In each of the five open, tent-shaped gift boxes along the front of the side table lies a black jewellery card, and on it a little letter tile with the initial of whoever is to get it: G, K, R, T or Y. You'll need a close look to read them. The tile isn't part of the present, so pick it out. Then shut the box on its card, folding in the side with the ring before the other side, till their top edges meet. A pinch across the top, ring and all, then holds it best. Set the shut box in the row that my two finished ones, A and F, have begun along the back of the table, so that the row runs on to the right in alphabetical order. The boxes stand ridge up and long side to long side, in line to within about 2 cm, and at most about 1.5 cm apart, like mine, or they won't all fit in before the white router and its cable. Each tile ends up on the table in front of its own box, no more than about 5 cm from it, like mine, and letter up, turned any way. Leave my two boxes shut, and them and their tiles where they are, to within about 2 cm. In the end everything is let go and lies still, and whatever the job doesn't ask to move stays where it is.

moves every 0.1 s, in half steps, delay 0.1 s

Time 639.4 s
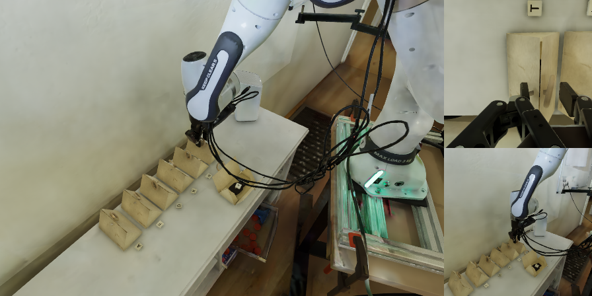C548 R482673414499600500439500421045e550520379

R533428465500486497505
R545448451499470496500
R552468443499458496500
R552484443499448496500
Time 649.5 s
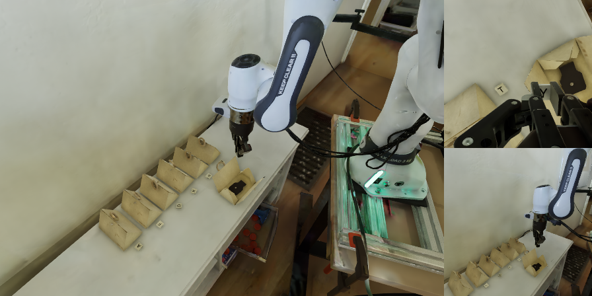C548 R516663392499600501527501404017e570501376

R487510565496554498490
R487514565496554498490
R487514565496554498490
R485518564496556498490
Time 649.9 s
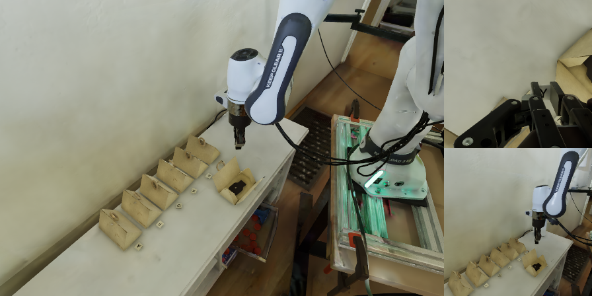C548 R516665402499600502501502400017e569503379

R485522564496556498490
R485530559496554498490
R485538554496554498490
R485548544494554499490
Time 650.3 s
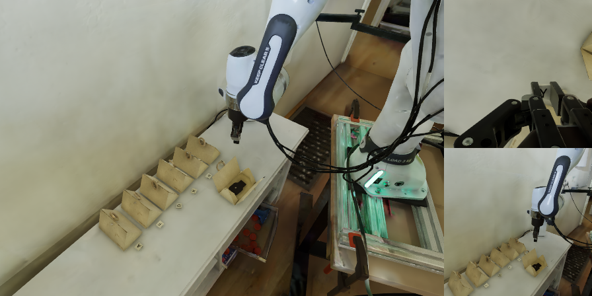C548 R515668411499600502474502404017e565506382

R485558536494556499490
R485566526496552501490
R482566516496546501490
R482558509497536502490
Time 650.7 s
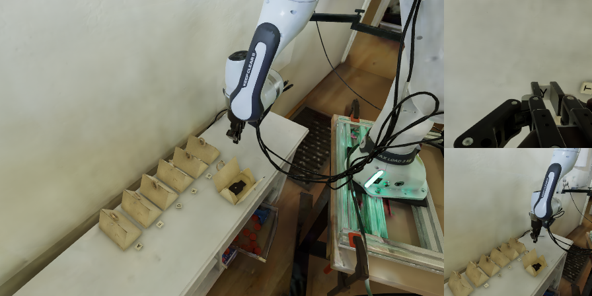C548 R516675417501600502450502414017e560511384

R480550503497522502490
R480542500495512504490
R479536498495508504490
R482530499495506504490
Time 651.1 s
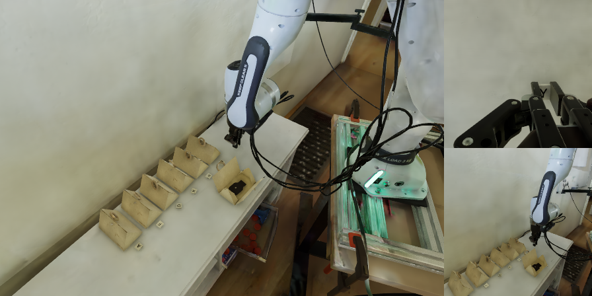C548 R516682417502600502441503419017e555517386

R482526499495506504490
R482524499495504504490
R482522496495504504490
R483522498495504504490
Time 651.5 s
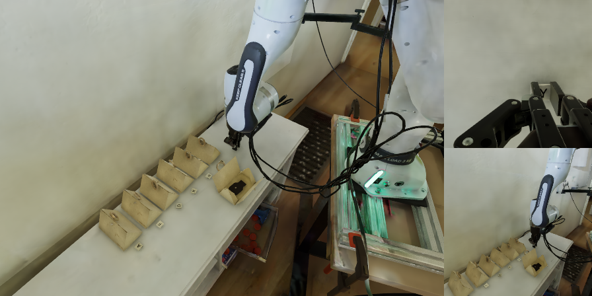C548 R516685418502600502440503420017e553520388

R483516498495504504490
R483510498495504504490
R483506498495504504490
R482502496496504505490
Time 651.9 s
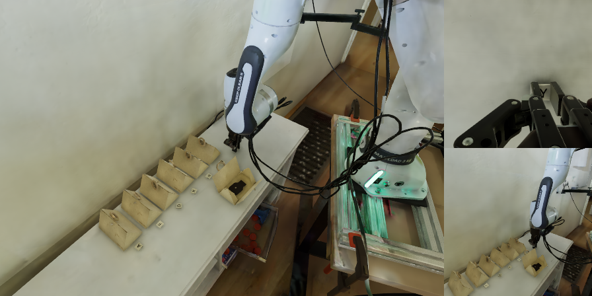C548 R516687418502600502440503420017e552522389

R484502495496504505490
R485502496495504504490
R488502497
R493502500
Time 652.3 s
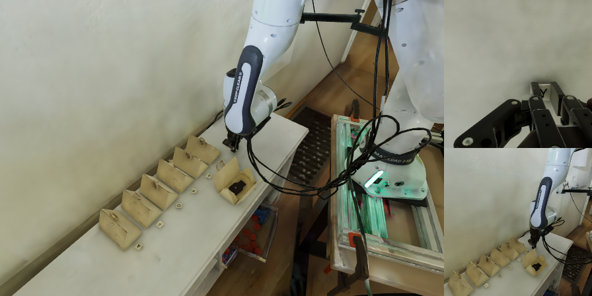C548 R514688417501600501439501421017e552522389

hold
hold
hold
hold
